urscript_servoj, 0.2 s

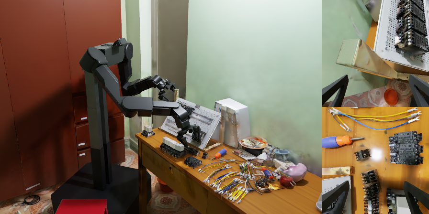R joints -50 13 49 -51 -71 -54 40, 624 -213 89, 43 -6 -90, -54 -81 -21, 88. L joints -5 -19 -5 125 2 -14 -66, 373 216 205, 78 -3 -62, -35 -85 -39, 99. Camera 970 -1741 874, -31 89 -34, 94 33 0
servoj([-0.8743, 0.2343, 0.8519, -0.8912, -1.2440, -0.9445, 0.7033]) # right
rq_move(31) # right
servoj([-0.0854, -0.3390, -0.0938, 2.1795, 0.0331, -0.2436, -1.1442]) # left
rq_move(3) # left

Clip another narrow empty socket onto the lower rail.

servoj([-0.9088, 0.2403, 0.9158, -0.7785, -1.2096, -0.9332, 0.7238]) # right
rq_move(30) # right
